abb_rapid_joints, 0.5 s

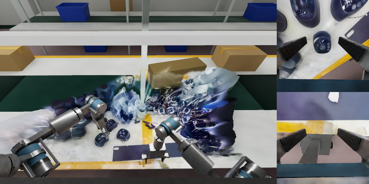R joints 127 -93 -131 -64 22 95 34, 330 -99 55, -1 0 -100, 7 -100 0, 93. L joints -121 -93 134 -56 -20 80 9, 509 243 64, 0 -1 -100, -72 -69 0, 92. Torso joints 193. Base. Camera 52 -1 933, 71 0 -70, 0 -100 0
T_ROB_R: MoveAbsJ [126.9,-93.1,-131.3,-64.1,21.7,95.0,34.0], vmax, fine, tool0;
T_ROB_R: g_MoveTo 92.6;
T_ROB_L: MoveAbsJ [-120.7,-92.6,134.1,-55.6,-19.6,80.3,9.1], vmax, fine, tool0;
T_ROB_L: g_MoveTo 92.3;
Set_torso [193.0];
Set_base [0.0,0.0,0.0];

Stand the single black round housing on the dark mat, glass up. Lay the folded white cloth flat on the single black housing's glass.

Set_base [23.2,-7.5,0.2];
